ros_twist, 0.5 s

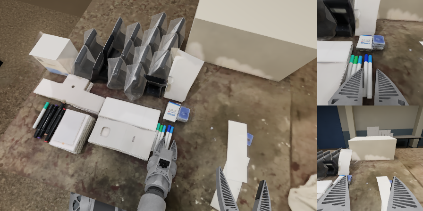R 329 -458 224, 87 -32 -37, -36 -93 -5, 119. L 467 -284 20, 68 -30 -67, -37 -93 4, 34. Camera 386 -205 710, 34 -7 -94, -8 -100 5

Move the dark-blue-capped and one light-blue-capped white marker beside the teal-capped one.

right_twist: {linear: {x: 0.000, y: 0.000, z: 0.000}, angular: {x: 0.00, y: 0.00, z: 0.00}}
right_gripper: {position: 0.119}
left_twist: {linear: {x: -0.002, y: -0.005, z: -0.008}, angular: {x: 0.00, y: 0.00, z: 0.00}}
left_gripper: {position: 0.035}
